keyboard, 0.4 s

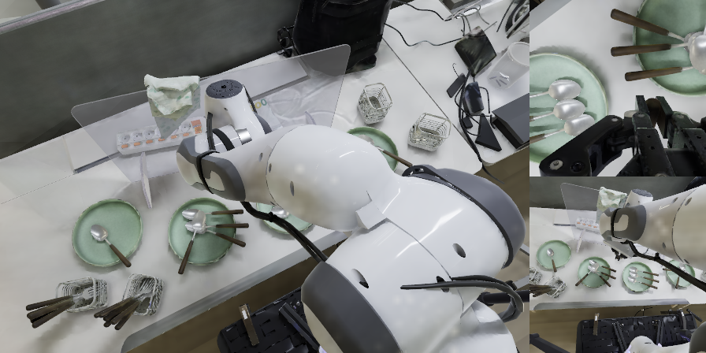R -81 847 315, -2 97 -22, -99 2 15, 15. Camera 1039, 0 92 38, 100 0 0

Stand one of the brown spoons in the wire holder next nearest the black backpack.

> d49 r17 w25 k4 e11 j1 x15
